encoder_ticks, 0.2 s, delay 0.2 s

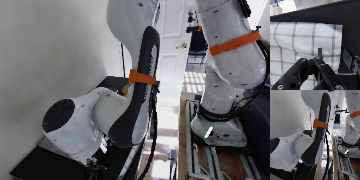R joints 10 26 31 -131 -33 138 77, 361 305 48, -6 -20 -98, 17 96 -20, 45. Camera 175 506 552, 28 -79 -54, -95 -30 -4
2160,2345,2398,560,1676,3621,2920,45

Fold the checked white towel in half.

2183,2374,2374,580,1645,3630,2946,45
